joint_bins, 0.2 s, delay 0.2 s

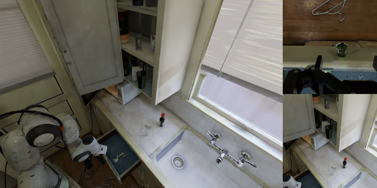R joints -22 15 5 -168 3 187 -4, 311 -96 -65, 6 -1 -100, 29 96 1, 88. Camera 97 -627 1074, 64 39 -66, 52 -85 0

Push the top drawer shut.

129 141 127 142 128 128 127 254
